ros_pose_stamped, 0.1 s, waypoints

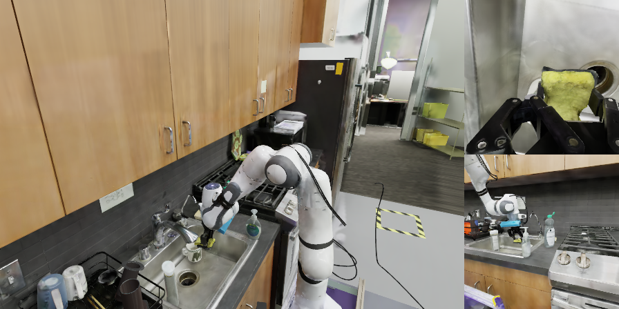R 519 -65 28, 14 -5 -99, -16 98 -7, 54. Camera -107 814 880, 46 -82 -34, -87 -49 0
pose: {position: {x: 0.5193, y: -0.0645, z: 0.0285}, orientation: {x: -0.084, y: 0.994, z: -0.032, w: 0.068}}
gripper: {position: 0.0535}

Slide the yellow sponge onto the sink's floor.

pose: {position: {x: 0.4523, y: -0.0674, z: -0.0215}, orientation: {x: -0.099, y: 0.992, z: -0.020, w: 0.075}}
gripper: {position: 0.0132}
